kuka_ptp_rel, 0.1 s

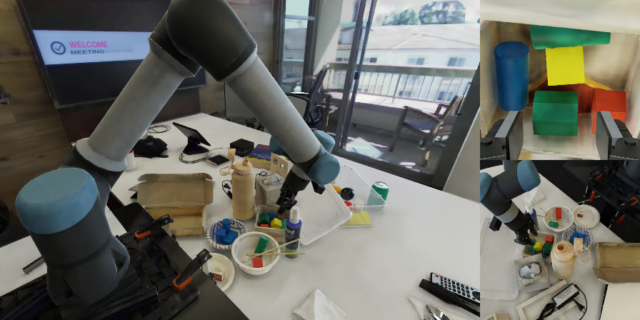R joints -207 -47 97 -120 -79 20, 574 -86 115, -22 33 -92, -76 -65 -5, 42. Camera -10 -479 645, 62 64 -44, 71 -70 -2

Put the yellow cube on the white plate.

PTP_REL {A1 0.05, A2 -0.09, A3 0.34, A4 -0.34, A5 -0.02, A6 0.57}
GRIP(42.3)
